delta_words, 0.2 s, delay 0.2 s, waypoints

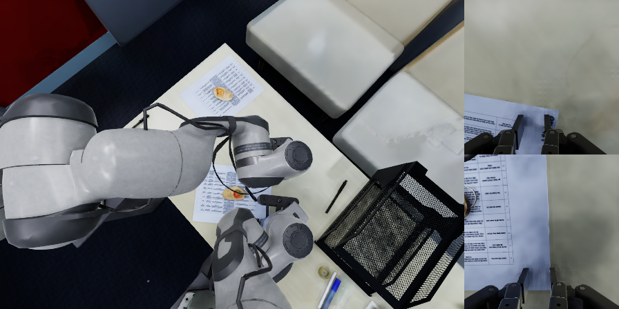R 122 838 -90, -3 100 0, 99 3 -12, 28. L 124 836 86, -6 100 0, 100 6 7, 28. Camera 852, 0 98 19, 100 0 0

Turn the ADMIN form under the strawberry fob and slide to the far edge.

R left 26 down 1 away 4 cw 7 close 1 L right 1 near 1 tipaway 0 close 1
